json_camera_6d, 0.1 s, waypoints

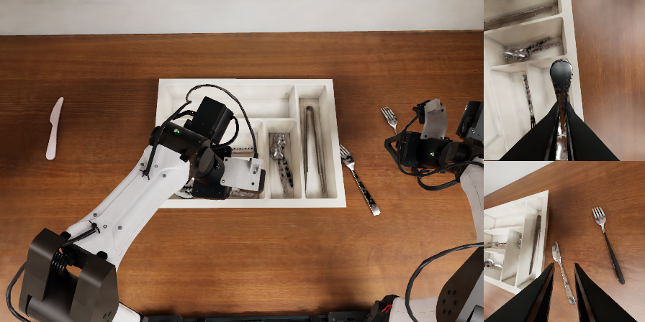R 326 -35 836, -35 -20 92, 93 7 37, 29. L -29 46 807, 31 30 90, -13 95 -28, 10. Camera 886, 1 -37 -93
{"right": {"position": [0.326, -0.035, 0.836], "rotation": [0.140, -0.978, -0.156, 0.927, 0.074, 0.368], "gripper": 0.029}, "left": {"position": [-0.029, 0.046, 0.807], "rotation": [0.942, 0.027, -0.334, -0.125, 0.953, -0.275], "gripper": 0.010}}

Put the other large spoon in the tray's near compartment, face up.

{"right": {"position": [0.401, -0.031, 0.882], "rotation": [-0.241, -0.970, 0.011, 0.961, -0.237, 0.145], "gripper": 0.035}, "left": {"position": [-0.036, 0.021, 0.831], "rotation": [0.999, 0.047, 0.005, -0.042, 0.921, -0.388], "gripper": 0.000}}
